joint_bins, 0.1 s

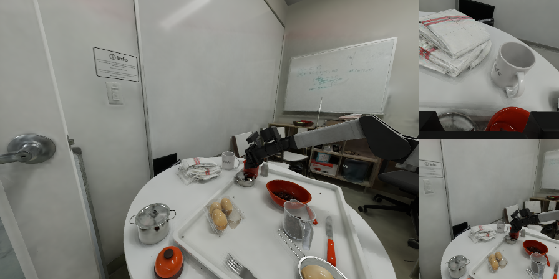R joints -12 169 144 -8 -8 -17, 695 -131 81, 84 -3 -54, 8 -98 18, 36. Camera 411 535 400, 62 -74 -25, -76 -64 2

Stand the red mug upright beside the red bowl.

128 127 127 128 128 128 125
